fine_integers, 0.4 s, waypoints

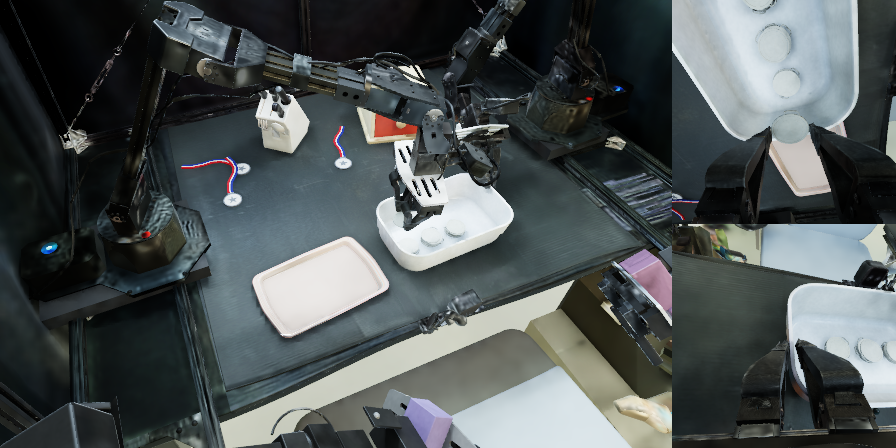R -144 -167 72, -86 8 -51, -3 98 20, 5. L -172 42 98, 1 2 -100, -97 23 -1, 36. Camera -635 377 680, 62 -28 -73, -41 -91 0
-14360,-16731,7210,1488,-21080,-2006,501,-17248,4184,9806,-19349,24424,143,3610

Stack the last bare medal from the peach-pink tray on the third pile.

-14358,-16711,7208,1493,-21082,-2002,90,-17376,2724,3415,-20512,23780,-35,2522
